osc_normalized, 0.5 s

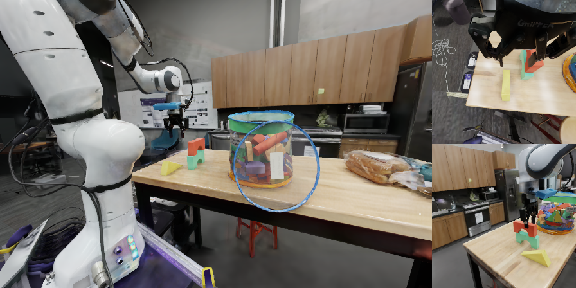R 414 176 179, -4 1 -100, 26 -97 -2, 70. Camera -163 -468 308, 81 55 -21, 55 -83 -4

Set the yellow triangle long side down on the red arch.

[-0.137, 0.051, -0.371, -0.005, -0.004, -0.010, -0.57]
